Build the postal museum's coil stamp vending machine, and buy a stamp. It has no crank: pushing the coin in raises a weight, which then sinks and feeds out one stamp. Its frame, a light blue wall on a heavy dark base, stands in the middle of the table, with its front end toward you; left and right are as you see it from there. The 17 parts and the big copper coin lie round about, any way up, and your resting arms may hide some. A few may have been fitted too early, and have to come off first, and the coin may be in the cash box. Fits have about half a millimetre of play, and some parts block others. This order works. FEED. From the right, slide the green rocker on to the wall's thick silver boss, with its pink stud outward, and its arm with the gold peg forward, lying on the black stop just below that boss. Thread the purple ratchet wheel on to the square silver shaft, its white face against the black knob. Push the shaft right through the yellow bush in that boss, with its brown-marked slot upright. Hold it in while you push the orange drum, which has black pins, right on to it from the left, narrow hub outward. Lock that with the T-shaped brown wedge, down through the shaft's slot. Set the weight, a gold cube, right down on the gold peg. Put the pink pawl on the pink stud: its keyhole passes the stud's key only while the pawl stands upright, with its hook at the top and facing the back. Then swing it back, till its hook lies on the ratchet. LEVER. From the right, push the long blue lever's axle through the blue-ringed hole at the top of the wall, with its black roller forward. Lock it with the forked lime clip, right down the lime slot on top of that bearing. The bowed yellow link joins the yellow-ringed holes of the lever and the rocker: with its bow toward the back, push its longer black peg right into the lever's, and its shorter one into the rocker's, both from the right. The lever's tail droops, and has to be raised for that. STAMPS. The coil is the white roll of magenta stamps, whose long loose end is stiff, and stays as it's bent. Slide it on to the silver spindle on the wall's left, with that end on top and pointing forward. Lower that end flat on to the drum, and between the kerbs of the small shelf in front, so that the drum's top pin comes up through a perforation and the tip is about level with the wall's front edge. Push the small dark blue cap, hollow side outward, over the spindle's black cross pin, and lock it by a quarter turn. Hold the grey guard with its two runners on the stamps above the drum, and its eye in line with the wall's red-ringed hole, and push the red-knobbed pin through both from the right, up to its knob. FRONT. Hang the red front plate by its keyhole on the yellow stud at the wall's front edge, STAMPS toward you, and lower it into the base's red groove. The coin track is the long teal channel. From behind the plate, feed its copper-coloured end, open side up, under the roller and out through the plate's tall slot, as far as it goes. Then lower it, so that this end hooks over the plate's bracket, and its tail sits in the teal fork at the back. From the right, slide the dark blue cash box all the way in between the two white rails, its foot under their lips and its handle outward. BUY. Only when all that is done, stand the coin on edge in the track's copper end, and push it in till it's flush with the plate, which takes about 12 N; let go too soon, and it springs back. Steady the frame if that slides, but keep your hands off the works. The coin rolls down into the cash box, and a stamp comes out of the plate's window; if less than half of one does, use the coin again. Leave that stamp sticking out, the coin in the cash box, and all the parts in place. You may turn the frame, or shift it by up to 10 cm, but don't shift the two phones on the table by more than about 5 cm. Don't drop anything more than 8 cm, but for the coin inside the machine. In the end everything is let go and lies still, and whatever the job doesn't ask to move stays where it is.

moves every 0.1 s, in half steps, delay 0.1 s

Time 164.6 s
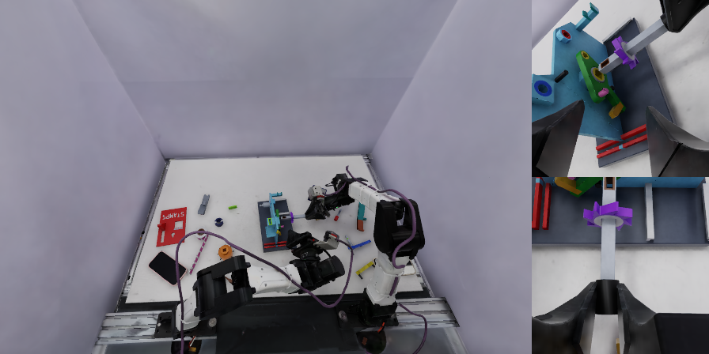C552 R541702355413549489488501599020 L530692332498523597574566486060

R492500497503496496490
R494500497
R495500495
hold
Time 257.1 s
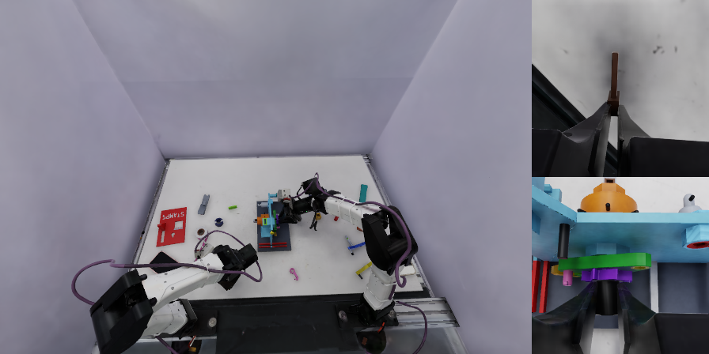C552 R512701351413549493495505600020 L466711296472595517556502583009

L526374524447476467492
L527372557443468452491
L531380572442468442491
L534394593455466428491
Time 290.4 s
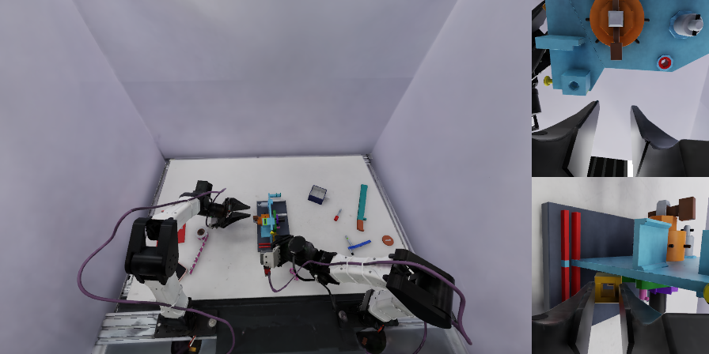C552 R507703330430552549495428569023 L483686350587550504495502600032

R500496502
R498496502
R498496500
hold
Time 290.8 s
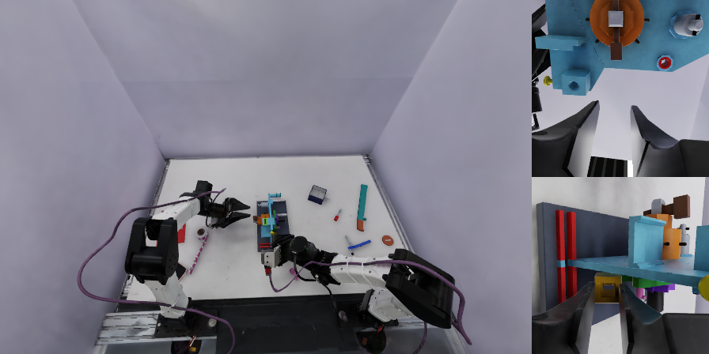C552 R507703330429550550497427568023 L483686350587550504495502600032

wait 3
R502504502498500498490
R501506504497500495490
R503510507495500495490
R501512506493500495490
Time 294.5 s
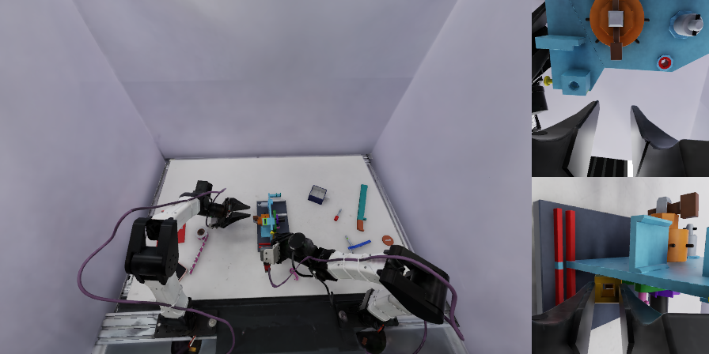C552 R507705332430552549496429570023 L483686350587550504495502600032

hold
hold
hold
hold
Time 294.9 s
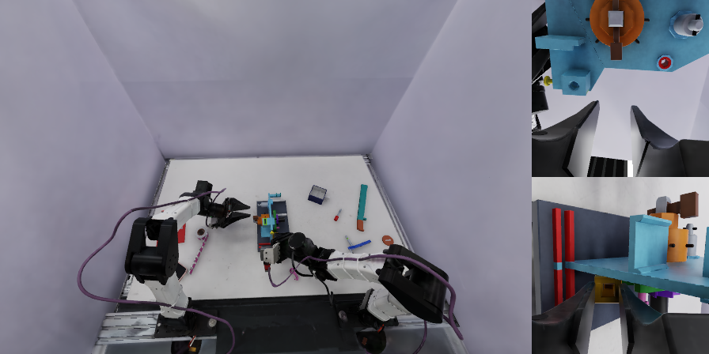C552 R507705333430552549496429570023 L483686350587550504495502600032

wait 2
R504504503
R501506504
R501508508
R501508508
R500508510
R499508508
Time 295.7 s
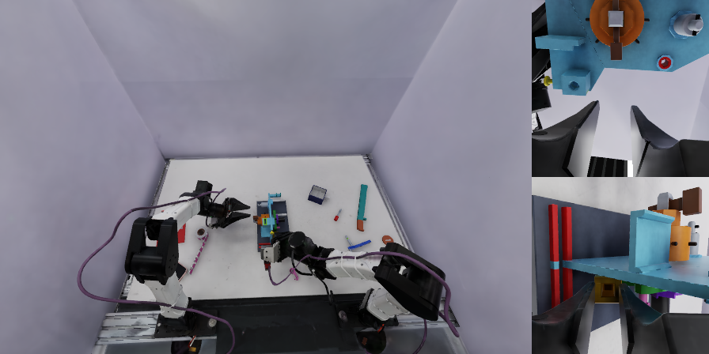C552 R508706334430552549496429570023 L483686350587550504495502600032

R498510510
R500510510
R500500500
hold
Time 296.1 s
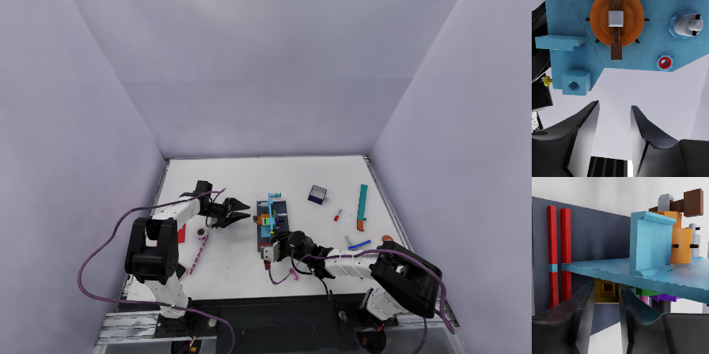C552 R507707335430552549496429570023 L483686350587550504495502600032

hold
R502498498
R505498497
R505498495
R505496493
R508496491
R506496491
R506496491
R506496491
R506496491500500500514
R506496491500500500514
R507496493500500500513
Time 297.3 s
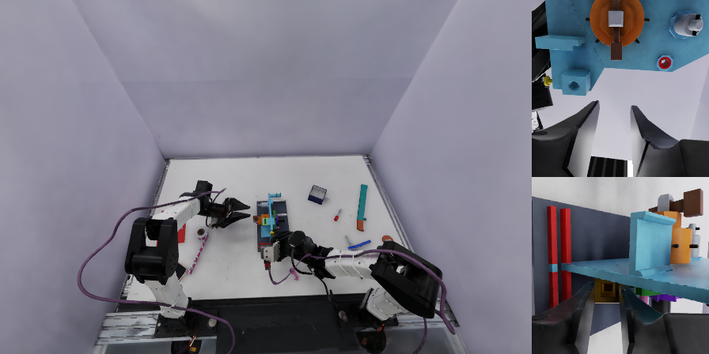C552 R507706335429551549496428570030 L483686350587550504495502600032

R509504493
R507506495
R505504497
R504506499
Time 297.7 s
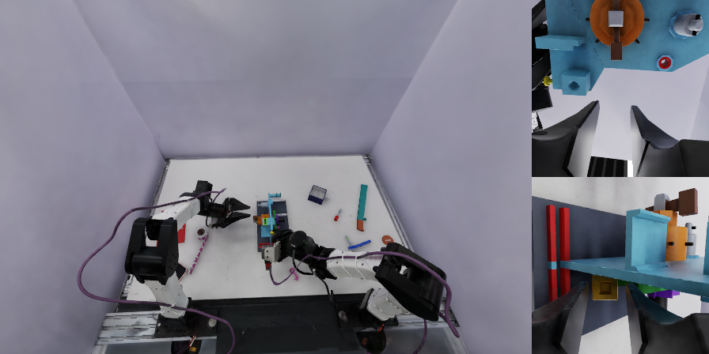C552 R508705334429551549496428570036 L483686350587550504495502600032

R504506499
R511504494
R516502488498500498500
R525492484
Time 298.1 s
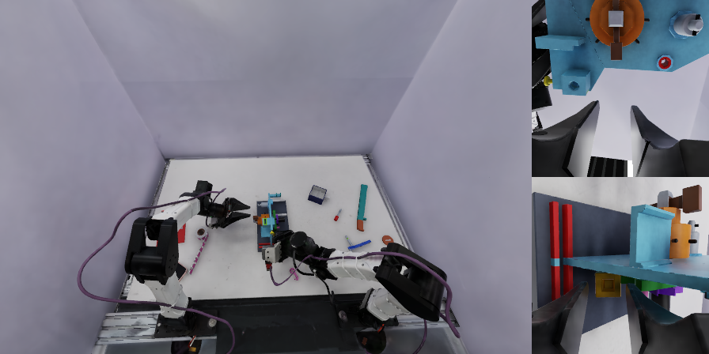C552 R509706333430552549496429570036 L483686350587550504495502600032

R529484480496500497500
R534478475498500498500
R539478470
R530496474495500495500
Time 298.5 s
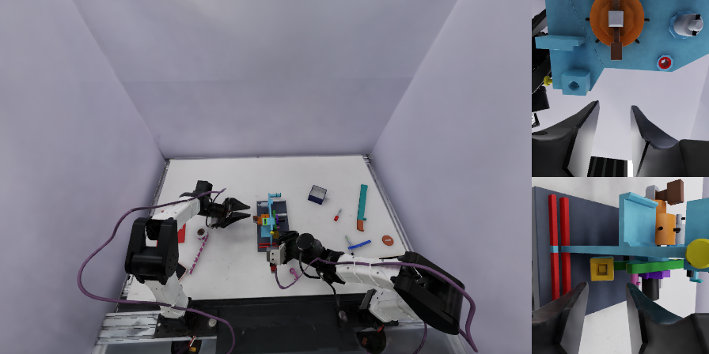C552 R512700331428549550498427568036 L483686350587550504495502600032

R523510485493500493500
R513524492493500491500
R511530494491500491500
R507526493493500493500
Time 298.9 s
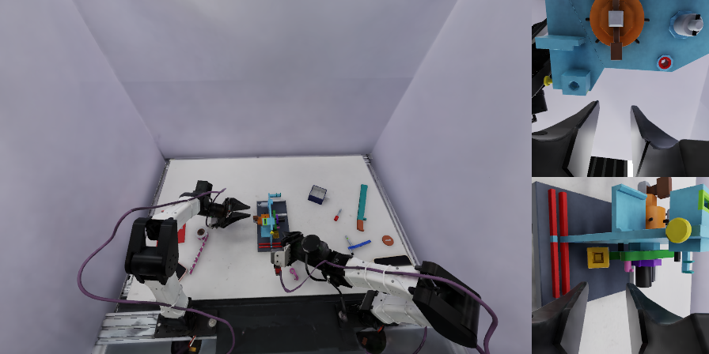C552 R514698329428548550498427568036 L483686350587550504495502600032

R505522495493500493500
R503520494495500493500
R503518496495500495500
R502510498
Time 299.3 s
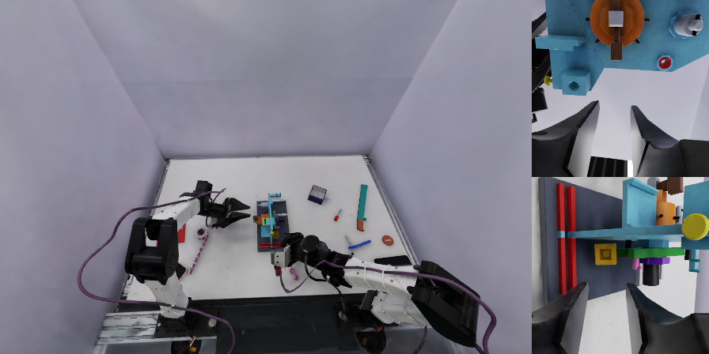C552 R515700329429551549496428569036 L483686350587550504495502600032

hold
hold
R498496500
hold
hold
hold
hold
R498496500
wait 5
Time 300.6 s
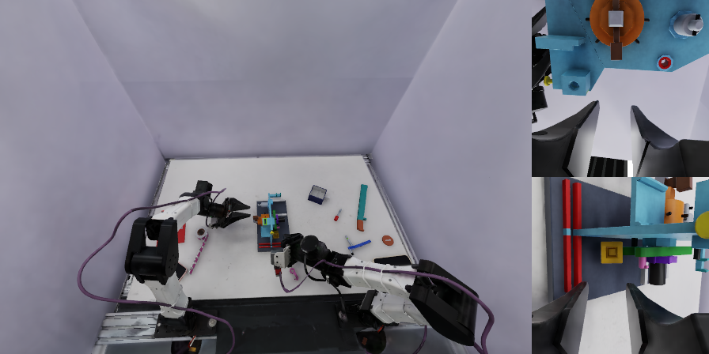C552 R515701328430552549496429570036 L483686350587550504495502600032

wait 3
R519496495504506488488
R540496490506512475488
R528494490515516456479
R505494495523516443487
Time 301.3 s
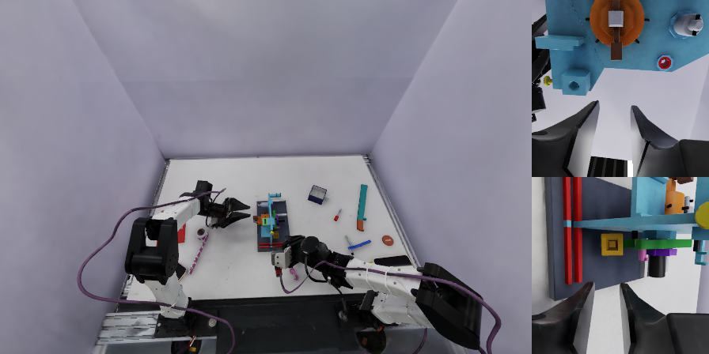C552 R518700327434555551495428570024 L483686350587550504495502600032

R469494501527510444479
R456496507529506448487
R478516523522506461494
R496530536515506470500
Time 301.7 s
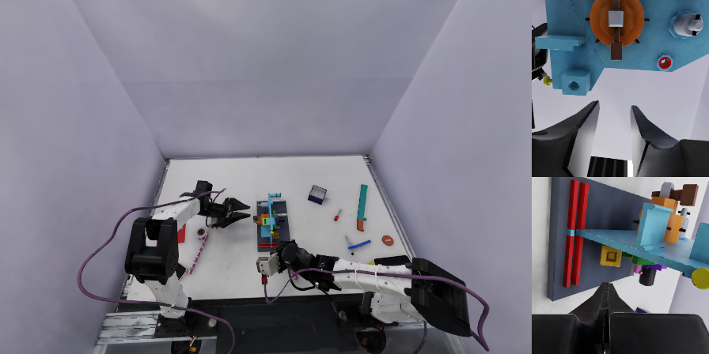C552 R511699325447562557480425563000 L483686350587550504495502600032

R511526534511504480500
R508512528510502489500
R500492524511502496500
R497490520508502499500
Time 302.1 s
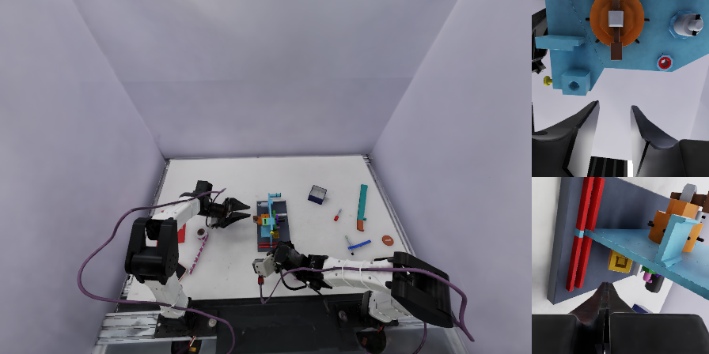C552 R511704327453566559473426561000 L483686350587550504495502600032

R499492516509502497500
R499492516507502497500
R498494514507502497500
R498496512
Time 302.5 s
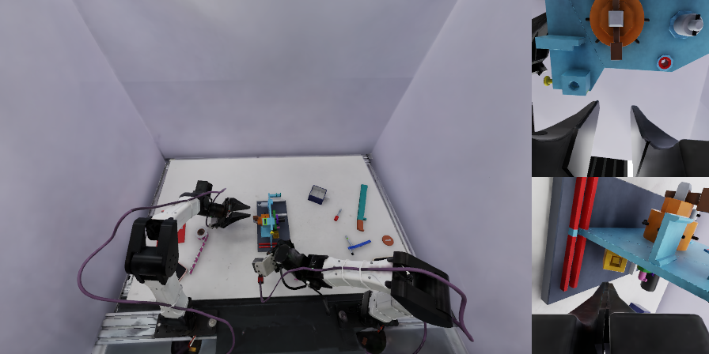C552 R511703328454565561473425560000 L483686350587550504495502600032

R497496508
R498498502
R498498500
hold
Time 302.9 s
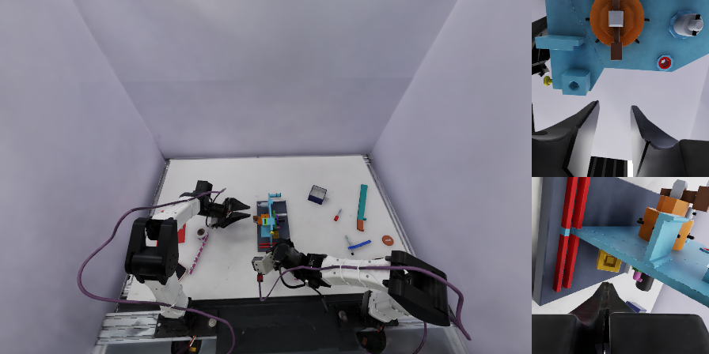C552 R511703329455564562473424559000 L483686350587550504495502600032

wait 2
R498504502
R497508508498498502500
R496512512
R494514513
R492514511
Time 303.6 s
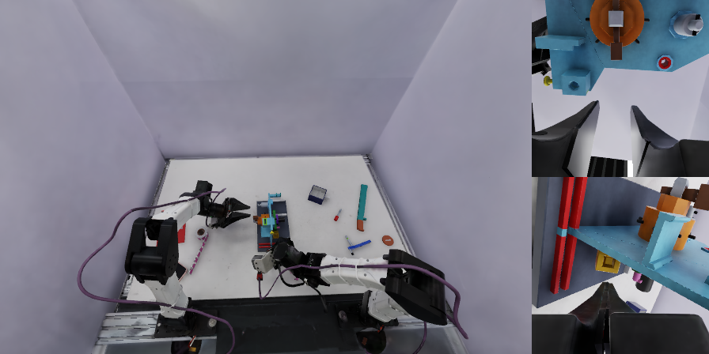C552 R511704331456564563473424559000 L483686350587550504495502600032

R489514508497494504500
R489508506497494504500
R491508507497496504500
R491508505497496504500
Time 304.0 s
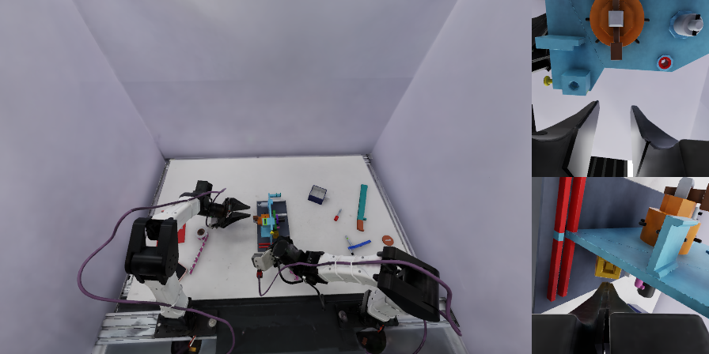C552 R511705333456564563473424559000 L483686350587550504495502600032

R491510505
R493510505
R493510505
R493510505
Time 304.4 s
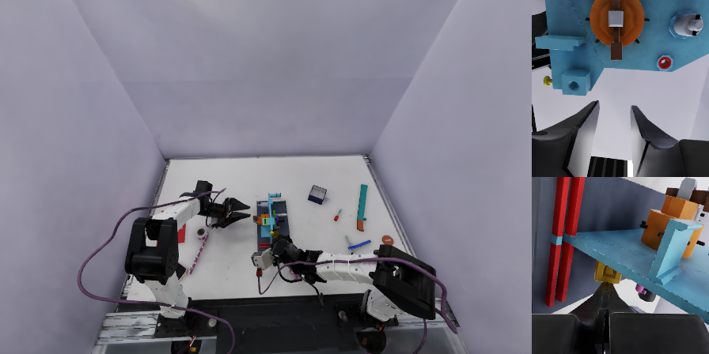C552 R511707334455564563474424559000 L483686350587550504495502600032

R493510505498494502500
R493512505498494502500
R493508503
R493508503
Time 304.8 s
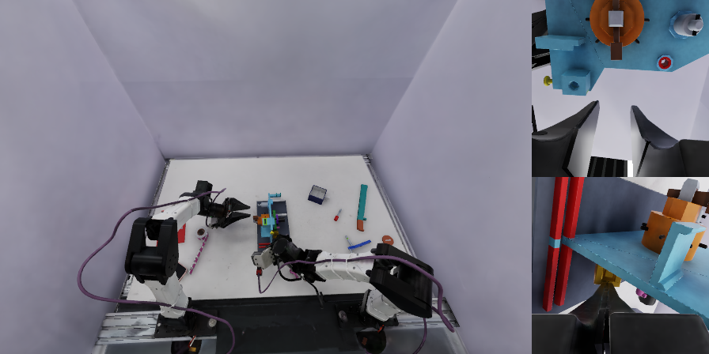C552 R511707335455564563473423558000 L483686350587550504495502600032

R500500500500500500500
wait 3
R498500498
R497500495
R497498495
R497498495
R499498494
R499498494
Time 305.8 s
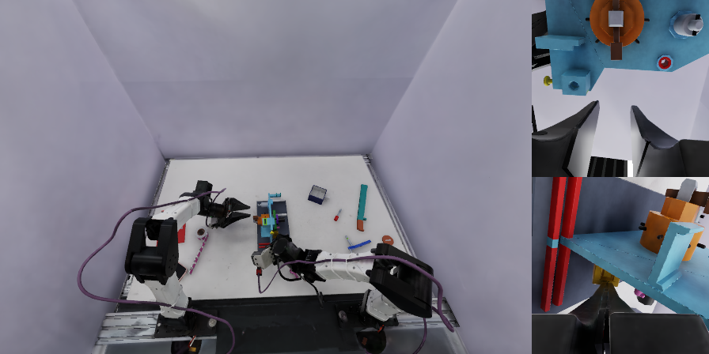C552 R510707335455563563473423558000 L483686350587550504495502600032

R503502492498498498500
R508504491499500496500
R505494483498498498500
R502482474
R502484474
R500482478
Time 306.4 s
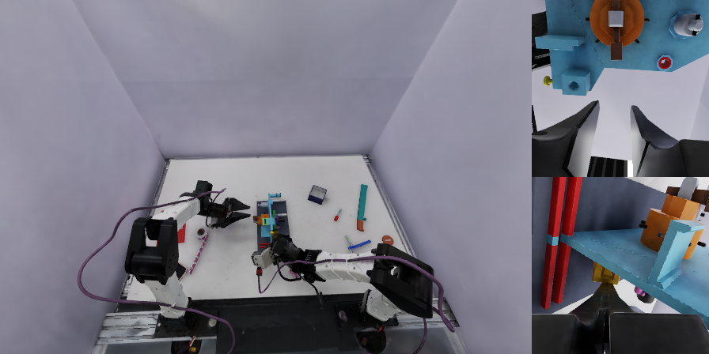C552 R511707335456564563472423558000 L483686350587550504495502600032

R501488484
R502494488
R502494488
R500492488
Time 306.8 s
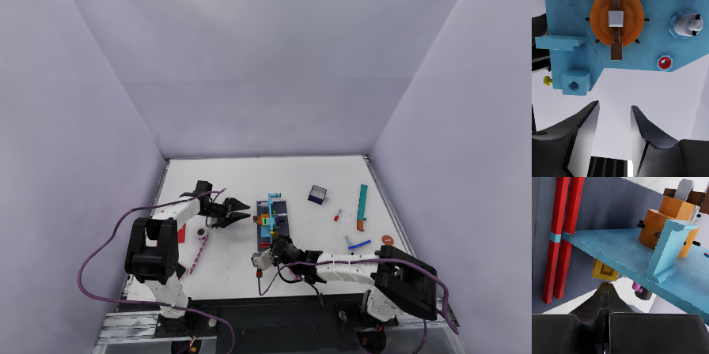C552 R511706334456564563471423558000 L483686350587550504495502600032

R500492490
R499494492
hold
hold
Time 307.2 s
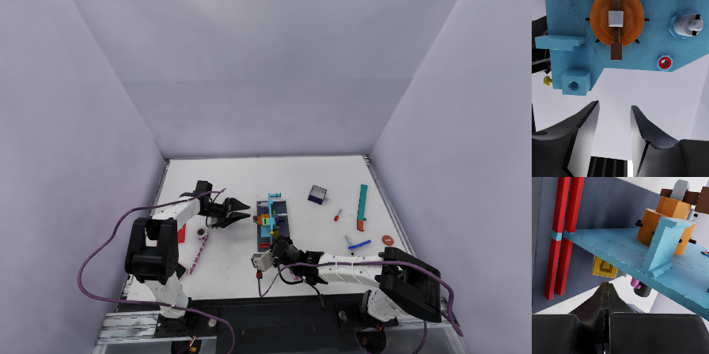C552 R511704332455564563472423558000 L483686350587550504495502600032

hold
hold
hold
R545498497496518501500 L503480484505508497500
R589496490490536500500 L505460470509516495500
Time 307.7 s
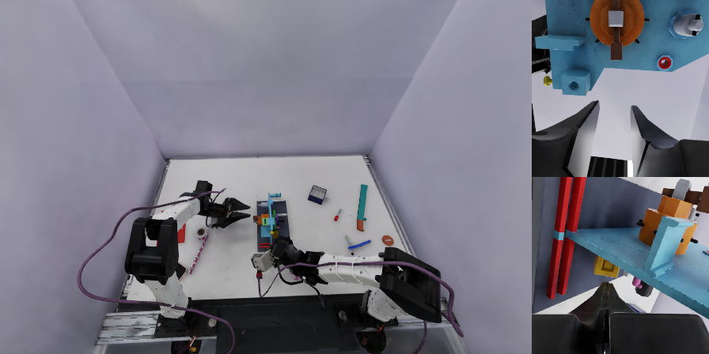C552 R511704332456564563473424559000 L483686350587550503495502600032

R624488485483550507500 L524436439522532489500
R645490483476558510500 L546414416535544483500
R650488502470566522500 L563398385548556477505
R650486522465574529500 L577384360557564471505
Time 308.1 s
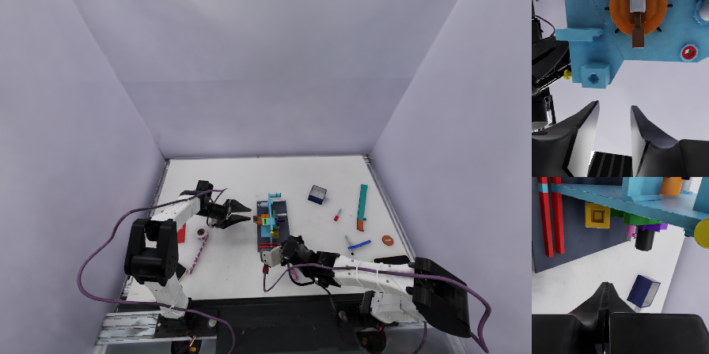C552 R523697331462563568492425566000 L486682344588548496507495600033

R646478538463578539500 L573382348560568465506
R629470539462576547500 L562388340561568461500
R614450536466572557500 L549398336560568457505
R604438533472570562500 L537402332558566453500
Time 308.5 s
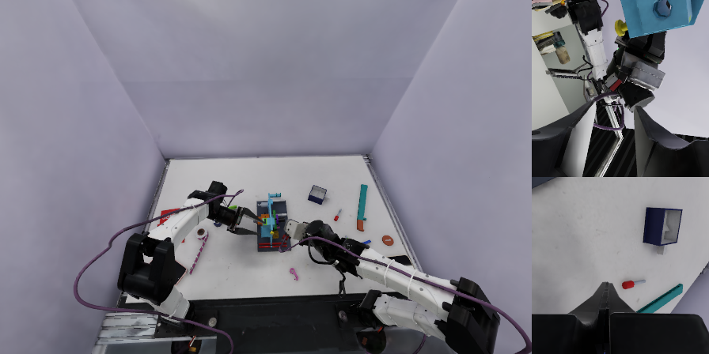C552 R546689339479566572536436568000 L498667323589539478536465587039

R606432521477568567500 L524408326559566449505
R607428513479566568500 L512412324560566445500
R608422497487564571500 L499426330562564443500
R608414485493564572500 L489440338562562441500
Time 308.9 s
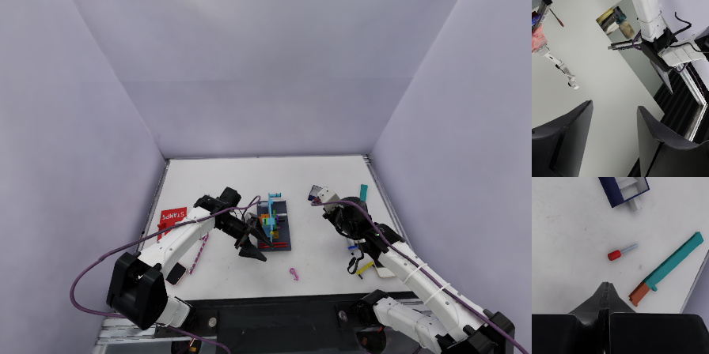C552 R566674346487563576577458548000 L503654298586530458550434556044

R604406468503564567500 L482458357566560440500
R602400458512564565500 L480472373568558440500
R587402447524558552500 L482490398570556440500
R579406440532554540500 L485500417575554439500
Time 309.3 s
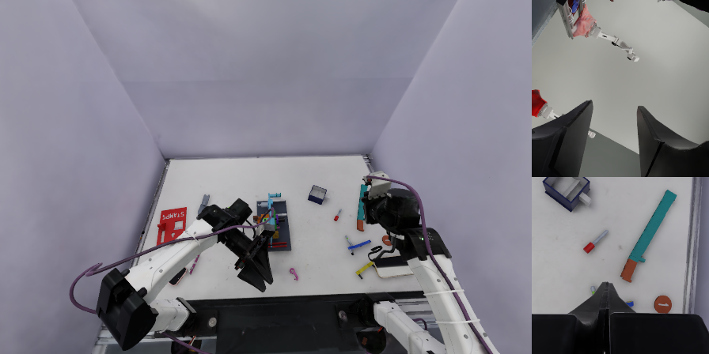C552 R586656342500554584598483510000 L502649278577525441542411517044

R554426442530540527500 L491512442579554438500
R538440449527530519500 L496524461585552439500
R520470475516516513500 L506542487588552441500
R509492493505506507500 L513564508591552448500
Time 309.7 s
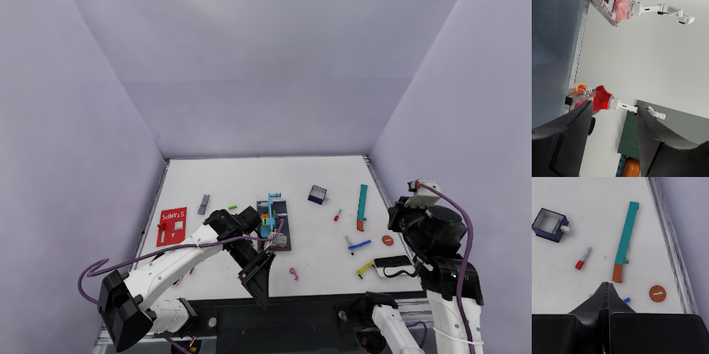C552 R596641331515537592599496486000 L501650268568527431515404477044

R503508509 L523582534592552454500
R502510511 L526594551594554456500
R502510512 L533602574595556461500
R502508512 L536608591597560463500
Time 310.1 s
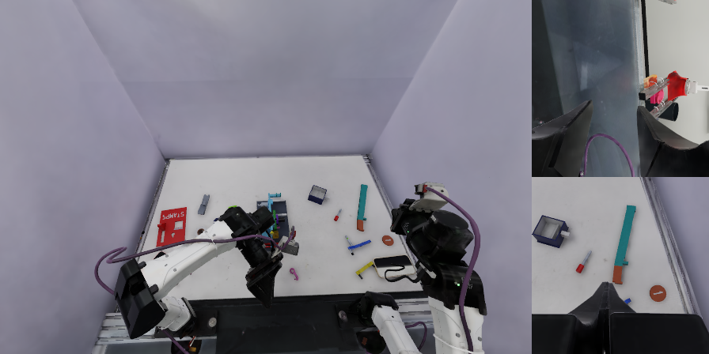C552 R596640330516535592599498483000 L505661272559541430485420441044

R500506510 L540614606596564467500
R499502508 L539616612596568469500
R497496504 L542614618594572470500
R500494502 L543612622594576472500
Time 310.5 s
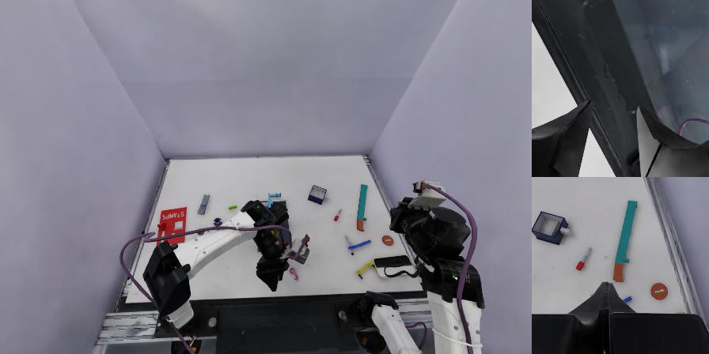C552 R597642331515538591599499484000 L511677286547560435457452424044

R500494500 L545608623589580476500
R500494500 L545606621585582477500
R500494500 L546598607572574483500
R502494500 L546592592563566486500
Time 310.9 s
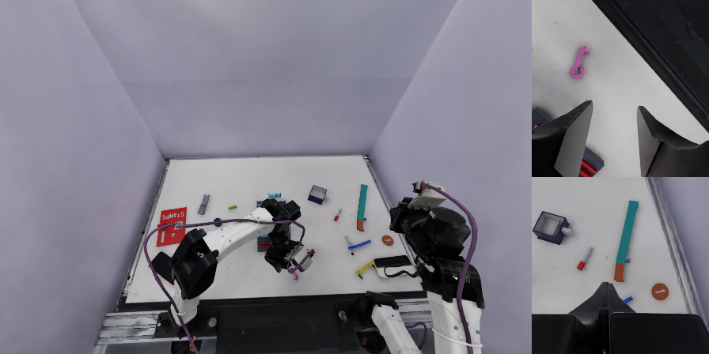C552 R596642331515538591599499484000 L517693302534577446428485432044

R502494500 L536578552544548491500
R500494500 L527570519527534496500
R500494500 L518544503516520499500
L507532497510512502500
